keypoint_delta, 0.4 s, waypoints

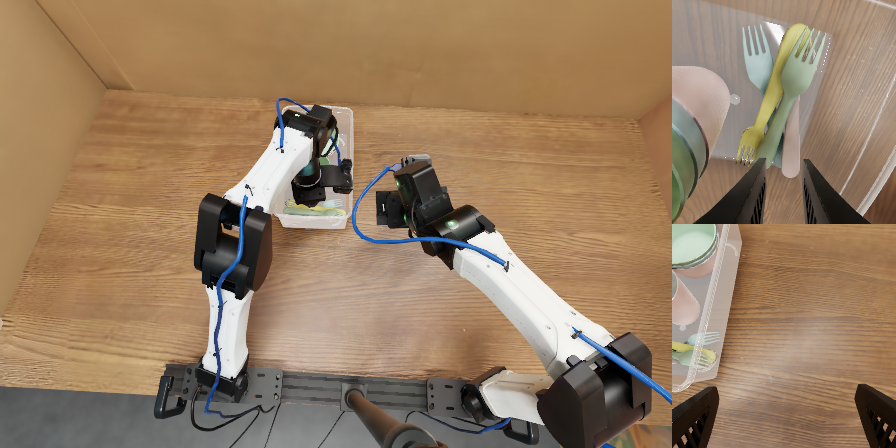R 149 679 336, -5 77 63, 100 0 8, 90. L -49 767 375, 2 100 -6, 17 -6 -98, 23. Camera 862, 1 92 38, 100 -1 0

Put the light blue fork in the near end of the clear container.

R500500500496500500505500500 L419396473535502482483498553
